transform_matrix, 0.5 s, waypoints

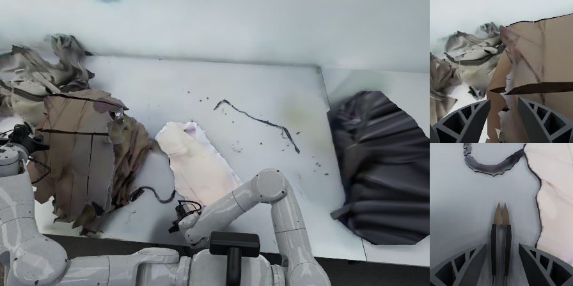R 253 199 21, 43 31 -85, 57 -82 -1, 34. L 402 732 391, 80 34 -50, 16 -92 -35, 39. Camera -95 43 1141, 57 3 -82, 8 -100 1
right matrix: 0.699 0.573 0.427 0.253 0.485 -0.819 0.306 0.199 0.526 -0.007 -0.851 0.021; gripper: 0.034
left matrix: 0.582 0.164 0.797 0.402 -0.200 -0.921 0.335 0.732 0.788 -0.355 -0.503 0.391; gripper: 0.039

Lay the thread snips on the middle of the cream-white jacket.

right matrix: 0.696 0.579 0.425 0.253 0.489 -0.815 0.311 0.200 0.527 -0.009 -0.850 0.015
left matrix: 0.584 0.161 0.796 0.402 -0.207 -0.918 0.338 0.733 0.785 -0.362 -0.503 0.391; gripper: 0.040
